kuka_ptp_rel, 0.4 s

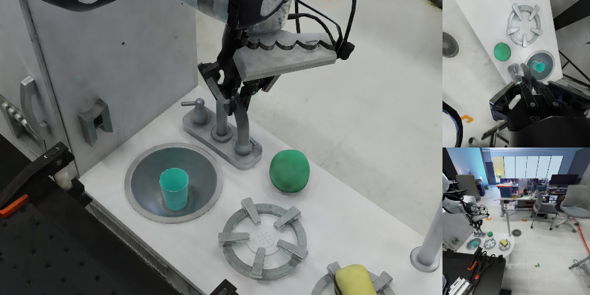R joints 3 67 10 -80 -8 139 -56, 644 138 150, -14 5 -99, -93 35 15, 21. Camera 160 -316 885, 44 44 -79, 71 -70 0

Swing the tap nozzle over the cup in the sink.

PTP_REL {A1 0.43, A2 -2.31, A3 -0.59, A4 -5.39, A5 3.18, A6 4.80, A7 12.38}
GRIP(0.3)
